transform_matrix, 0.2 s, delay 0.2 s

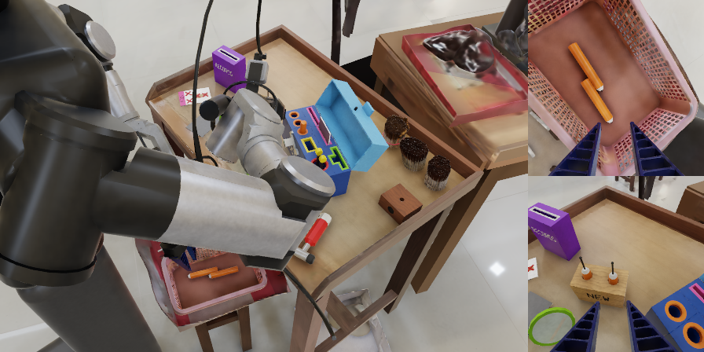R 475 86 108, 64 56 -52, 66 -75 0, 30. L 168 -17 -149, 2 -40 -91, -78 -58 24, 34. Camera -23 -537 853, 39 48 -79, 78 -63 0
right matrix: 0.395 0.658 0.641 0.475 0.345 -0.753 0.560 0.086 0.851 0.000 -0.524 0.108; gripper: 0.030
left matrix: 0.628 -0.778 0.022 0.168 -0.706 -0.581 -0.405 -0.017 0.327 0.239 -0.914 -0.149; gripper: 0.034

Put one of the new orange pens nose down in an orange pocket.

right matrix: 0.388 0.652 0.651 0.490 0.329 -0.758 0.563 0.099 0.861 -0.004 -0.509 0.092
left matrix: 0.628 -0.778 0.024 0.169 -0.703 -0.580 -0.410 -0.017 0.333 0.241 -0.912 -0.109
